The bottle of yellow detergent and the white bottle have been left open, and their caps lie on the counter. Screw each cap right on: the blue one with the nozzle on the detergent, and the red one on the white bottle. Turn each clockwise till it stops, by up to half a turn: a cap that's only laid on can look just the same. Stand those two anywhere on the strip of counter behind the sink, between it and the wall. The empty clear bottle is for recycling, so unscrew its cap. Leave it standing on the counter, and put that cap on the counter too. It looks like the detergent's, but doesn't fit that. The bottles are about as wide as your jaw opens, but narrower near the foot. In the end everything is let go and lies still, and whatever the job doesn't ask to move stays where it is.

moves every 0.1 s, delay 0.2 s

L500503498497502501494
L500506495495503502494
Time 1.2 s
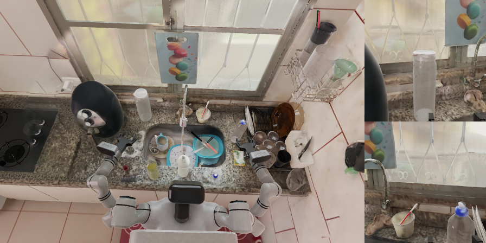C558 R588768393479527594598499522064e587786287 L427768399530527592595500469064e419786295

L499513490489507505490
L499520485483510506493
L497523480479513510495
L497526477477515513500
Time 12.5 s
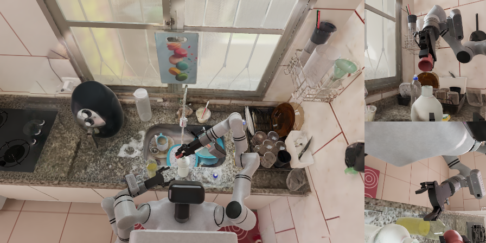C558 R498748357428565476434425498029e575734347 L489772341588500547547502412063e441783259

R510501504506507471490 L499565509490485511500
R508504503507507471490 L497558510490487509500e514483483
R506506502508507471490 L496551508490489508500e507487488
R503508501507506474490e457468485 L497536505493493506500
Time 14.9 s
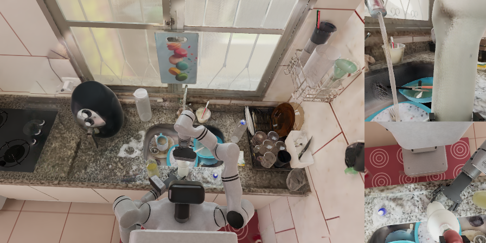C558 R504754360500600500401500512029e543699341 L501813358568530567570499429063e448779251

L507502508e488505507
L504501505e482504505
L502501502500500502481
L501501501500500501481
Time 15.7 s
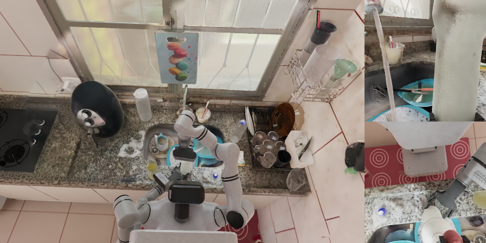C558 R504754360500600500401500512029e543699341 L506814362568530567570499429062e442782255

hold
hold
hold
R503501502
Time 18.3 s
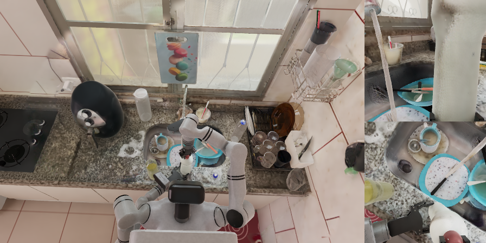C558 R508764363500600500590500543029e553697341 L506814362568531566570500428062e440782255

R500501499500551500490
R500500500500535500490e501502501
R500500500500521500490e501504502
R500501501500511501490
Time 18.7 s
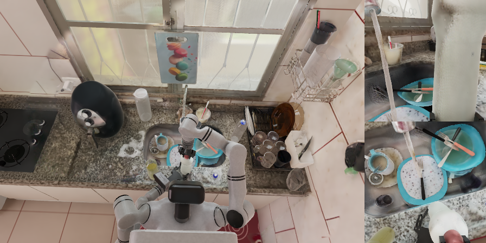C558 R508764363500600500595500468029e553695341 L506814362568531566570500428061e440782255

hold
hold
hold
hold
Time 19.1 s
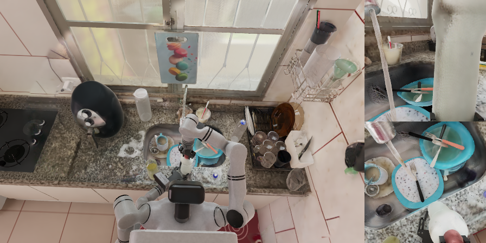C558 R508764363500600500589500455029e553696341 L506814362568531566570500428060e440782255

R500500500500500500522 L500500501500500500514
R500500500500500500522
R500500500500500500516
hold
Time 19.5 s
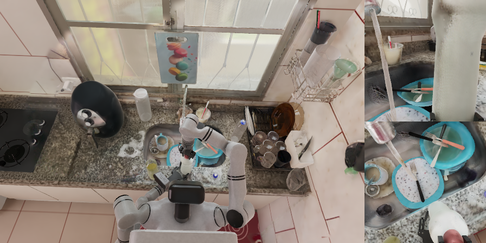C558 R508764363500600500589500455040e554696341 L506814362568531566570500428062e440782255

hold
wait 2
R500499500500492499500
R500499500501484499500
R500499500503469500500 L497499497e480498500
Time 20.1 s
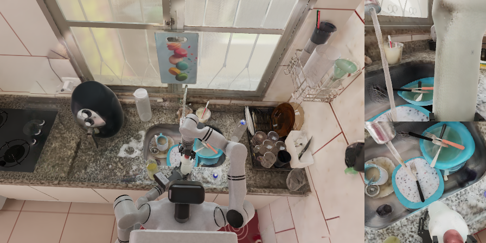C558 R508765363500600500590500457049e554696341 L506814362568531566570500428063e440782256

R500498500504455500500 L494499494e471495499
R501497502505450500500 L486500485
R500498502505448501500 L480500478
R500498503508453505500 L474500471499499500500
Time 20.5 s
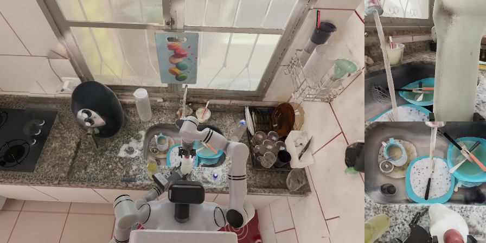C558 R508764363500600504599500511049e556696341 L504813360568531567570500428063e433780255

R501499503511458508500 L470499466498498500500
R501499504518468516500 L466500464497497500500
R500499504521477525500e584529488 L464499465497496500500
R504499504520481529500e593547475 L462498468496496499500
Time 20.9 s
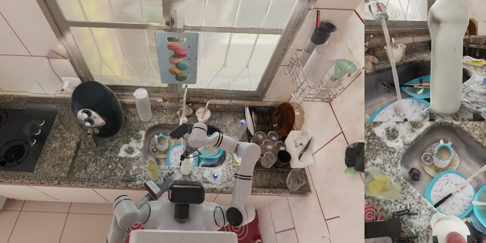C558 R507764363484598515569500572049e570700341 L493812349567531567570502429063e425769245

R505502505518483531500 L461498471497496499500
R505503504515485532500 L457500479498496500500
R505503502512485533500 L455500486498496499500
R504503501505490525465e522580457 L454501497499496499500
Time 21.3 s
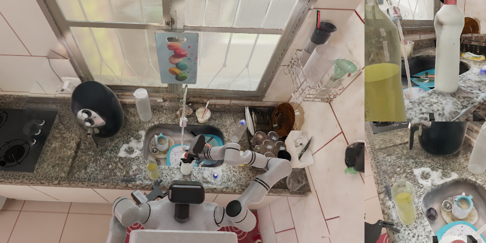C558 R505762364438573529541498591049e603719331 L476810337564532570574501433063e427757235

R502503500499496518465 L455501505500496499500
R499499499500497509477 L461501510501497499500
R500500500498500503487 L466502512501498499500
R499501499499500500487 L477501510
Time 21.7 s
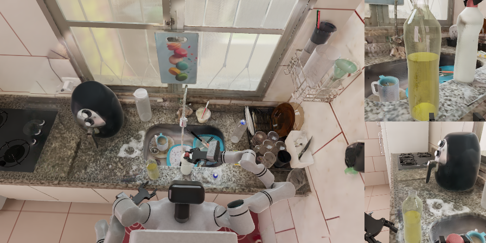C558 R507763364416548525527498596028e613746315 L457811337559532574578500437063e423754236

R499501499499500500487 L486500506
R500497499 L495500502e501504502
R500493499 L498501500e504503500
R506488509500504500490
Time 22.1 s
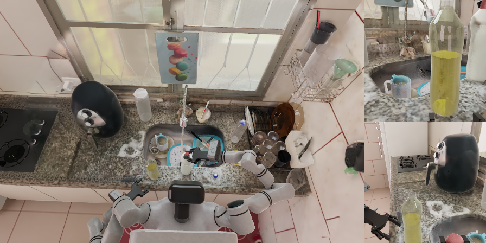C558 R507763365415547524528500596028e613747315 L448811341559531575579500438063e419757239

R511482520501508501490
R521482537502514501490
R528486548502518501490
R535490555502521500490
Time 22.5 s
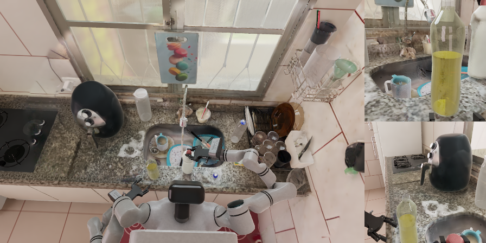C558 R510759369418548530535501594028e614744315 L448811341559531575579500438063e419758239

R538493556501522500490
R539494557502523500490
R539494556502523500490
R538493556503522500490e495498510
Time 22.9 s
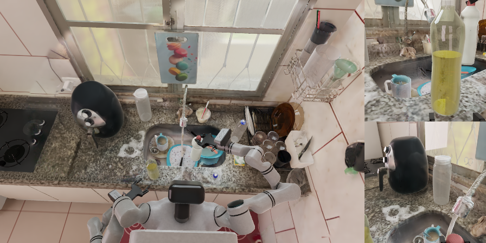C558 R525758390431549553562502579028e616740313 L448811341559531575579500438063e419758239

R538493556503522500490e492501515
R536495554502522500490
R536494554502521499490
R536492555503521499490
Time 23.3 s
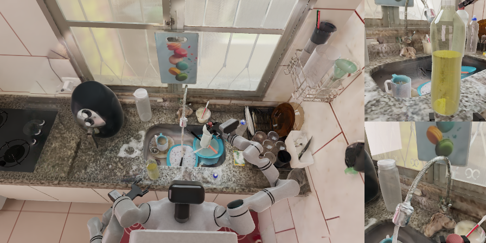C558 R542758413453549574585502553028e614738317 L448811341559531575579500438063e419758239

R535493555502522500490
R529494557502522500490
R524494559502522499490
R512495558502519499490
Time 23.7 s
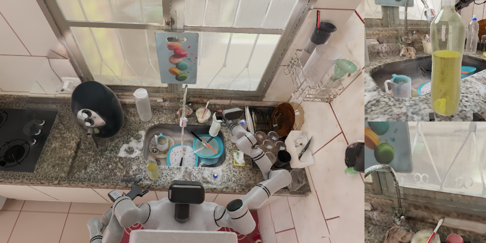C558 R559758436481549585598501522028e606737328 L448811341559531575579500438063e419758239

R503497556502518500490e440498538
R494501544502513500490e445499529
R487505532502508500490
R490507517501503500490
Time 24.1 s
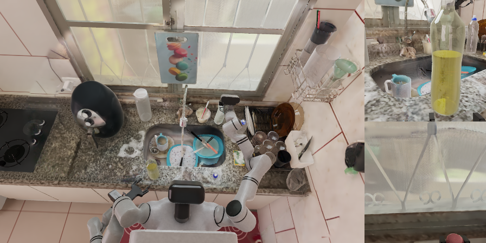C558 R568759459508548587600500491028e587736343 L448811341559531575579500438063e419758239

R494506507
R497504503
R499503502
R500502500
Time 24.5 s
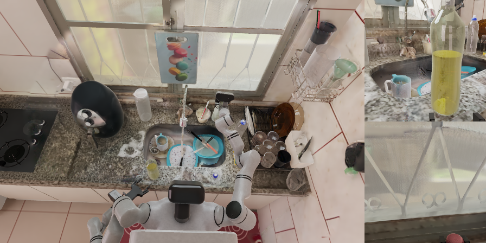C558 R565763465512548587599500487028e577736347 L448811341559531575579500438063e419758239

R501502500
R501502500
R501502500
R501502500
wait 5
R500501499500500500528 L503500504
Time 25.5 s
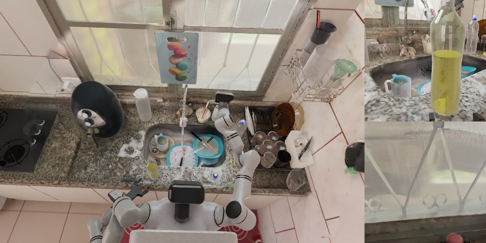C558 R565763465512547588599500487028e577737347 L448811341559531575579500438063e419758239

R500501499500500500528 L506501508
R500500500500500500521 L512501515
R498496501501500500506 L516502520
R498494497 L517502522
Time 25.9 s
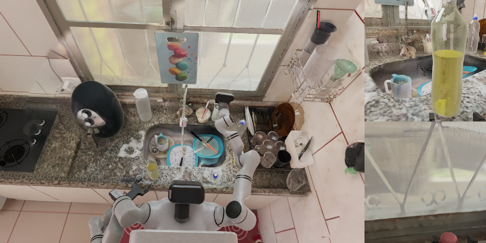C558 R565764465512548587599500486052e577737347 L450812343558531575579499439063e419759240

R498492492 L516502521
R499493478498498500500 L515501519e501512508
R500495467496497500500 L514500517e502511508
R498505455491492500500 L512500515
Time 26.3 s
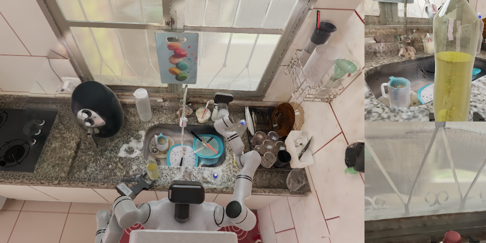C558 R563763462510548587599500488056e580737346 L456813351558532575579499439063e418763244

R496515446486488500500 L510500513
R497524440483485500500 L507500509
R496529437481483499500 L505499506
R497532436480482497500 L503499503501499500481
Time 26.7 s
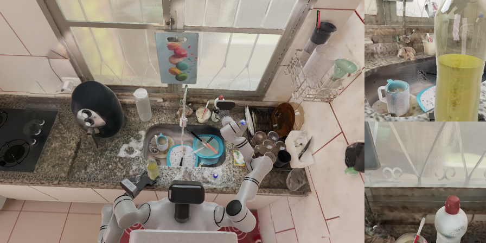C558 R559766442497561579600500504056e592737340 L460814357559531575579499438063e418767247

R496530436481481496500e515502488 L503499502501499500481
R497529436481481494500e510504491 L502500502500500499485
R496531434481481493500 L501500501500500500485
R496528434483480492500 L501499500500500500485
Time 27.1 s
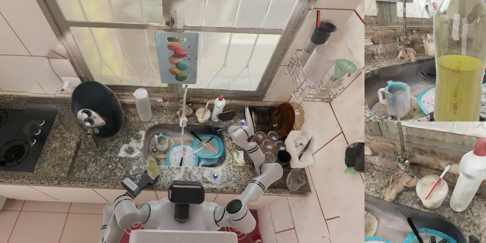C558 R556780415482582555595499532056e601737334 L461814358558531575579500439060e418768247

R498528435484480490500
R500529434484479488500
R501528434485478488500
R501528438487479487500
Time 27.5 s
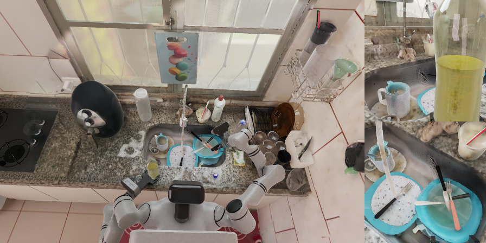C558 R554792387481595526580500559056e602738332 L461814358558531575579500439060e418768247

R501529440488480486500
R500526455491484490500
R499523469495488493500
R501517485498494496500
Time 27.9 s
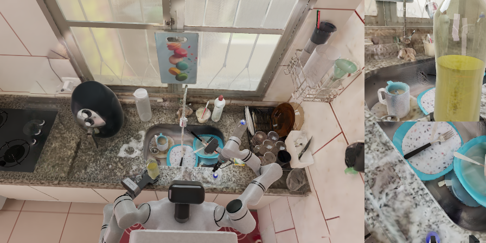C558 R554804361495600504559500580056e601740333 L461814358558531575579500439060e418768247

R500511495
R501505500
R500502500
hold
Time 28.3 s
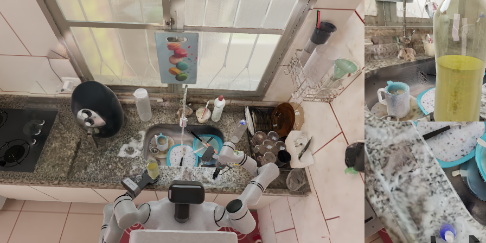C558 R554810355500600500553500585056e599743333 L461814358558531575579500439060e418768247

hold
R500503501 L500499500
R500505501 L501498500
R500510500 L507496501
R500514501 L513496501500502500490
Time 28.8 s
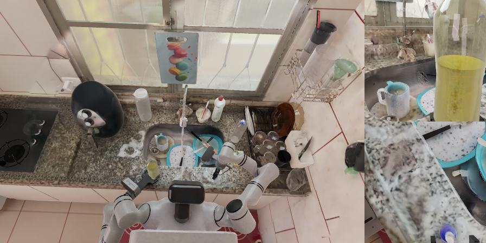C558 R554811355500600500553500585056e599744333 L461813358558531575579500439060e418768247

R500516500 L523497500500503500490
R500516500 L531498501500503500490
R500512500500500500460 L537498501501504500490
R500507501500500500460 L537498502501504501490
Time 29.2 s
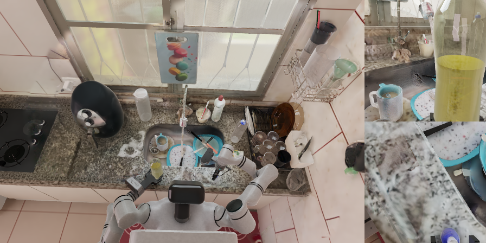C558 R554817355500600500553500585056e600747332 L469813358560531574578499437060e417768248

R500503501500500500472 L538498502501504500490
R500501500500500500487 L538498503502504501490e506513511
R500501500500500500487 L533500503501503501490e509514510
R500501500500500500487 L530499503502503500490
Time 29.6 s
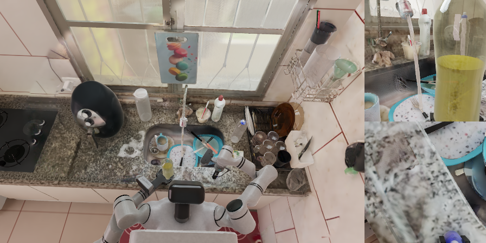C558 R554819355500600500552500585029e599748331 L485813357564531570574499432060e418771251

L519501503
L511503502
L504503502
L502502502
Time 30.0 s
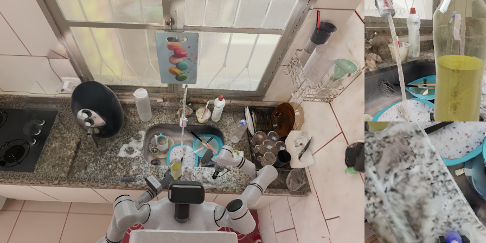C558 R554819355500600500552500585029e599748331 L495813358567531568571500430060e421775254

hold
hold
hold
hold
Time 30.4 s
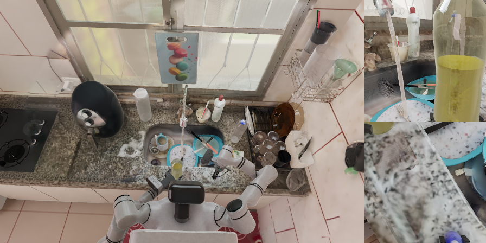C558 R554819355500600500552500585029e599748332 L496814358567530568571500430060e422776254

R500496500
R500491500
R493478501500492500490
R487467502500484499490
R475457504501473500490
R468452504501464500490
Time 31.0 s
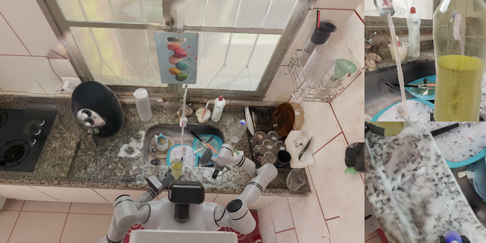C558 R552813355500600499545501589029e597745334 L496814358567530568571500430060e422776254

R462449504501460500490
R461449504501458500490e463453520
R458449503501457500490e461451515
R459448505501458500490
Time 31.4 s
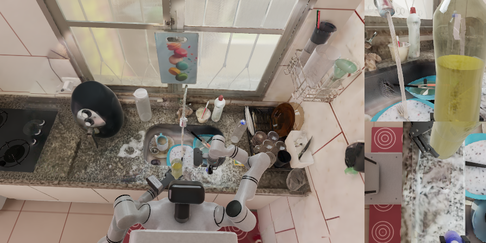C558 R539794356500600499492501600029e585732344 L496814358567530568571500430060e422776254

R458450503501456500490
R456451501501456500490
R453458500500454500490e449461492
R450464500500453500490e447463486
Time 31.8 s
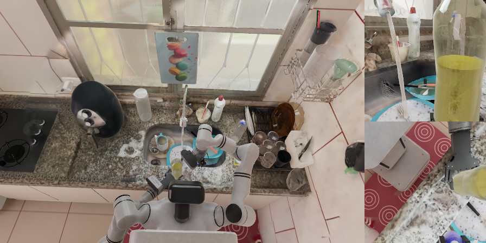C558 R522774358500600500432500573029e567715348 L496814358567530568571500430060e422776254

R451475500501459501490
R454487498501463500490
R469497499501475499490
R480501498500485499490
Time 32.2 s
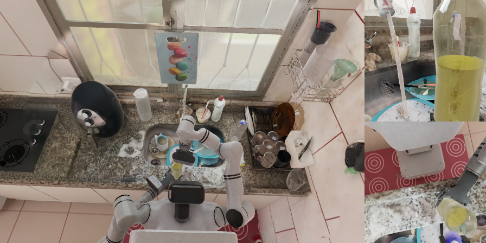C558 R502761359499600500401499514029e547703344 L496814358567530568571500430060e422776254

R491501500500493500490
R496500499
hold
hold
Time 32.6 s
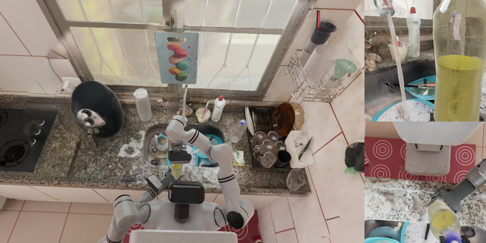C558 R495762359500600500400500494029e538702340 L496814358567530568572500430060e422776254

hold
R500501500
R500504500
R500510500
R499514500
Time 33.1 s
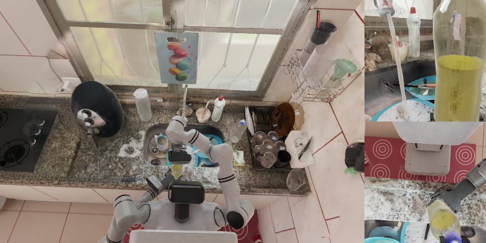C558 R495762359500600500400500494029e538703341 L496814358567530568572500430060e422776254

R499514500500508500490
R500513500500515499490e505501502
R500508500500530500490e504497500
R500503500500545500490
